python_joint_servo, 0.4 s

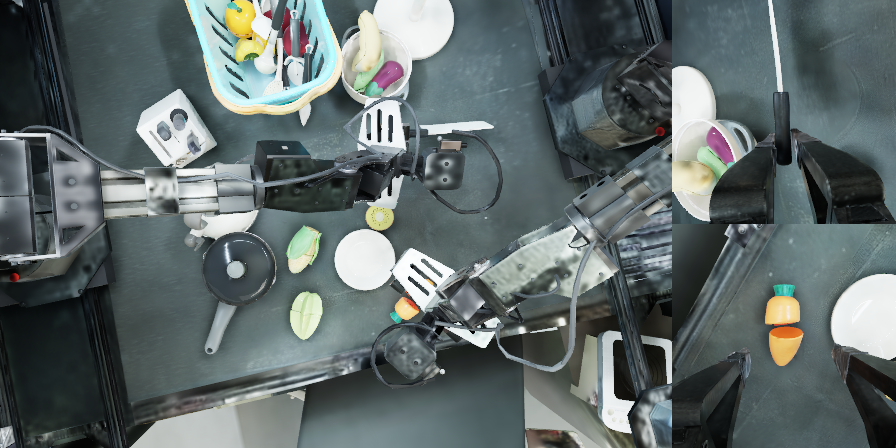R joints 29 13 16 3 45 -8, -222 -89 78, -16 20 -97, 80 59 -1, 62. L joints -6 32 -6 41 36 -16, 27 -121 81, 34 -55 -77, -86 16 -49, 11. Camera -118 20 727, 5 -2 -100, -22 -97 0
right.servo_j([0.515, 0.232, 0.285, 0.053, 0.787, -0.148])
right.gripper.move(0.062)
left.servo_j([-0.097, 0.563, -0.097, 0.711, 0.628, -0.284])
left.gripper.move(0.011)

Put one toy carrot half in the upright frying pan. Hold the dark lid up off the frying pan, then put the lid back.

right.servo_j([0.521, 0.234, 0.264, 0.057, 0.791, -0.158])
left.servo_j([-0.099, 0.714, -0.222, 0.900, 0.629, -0.382])
left.gripper.move(0.000)
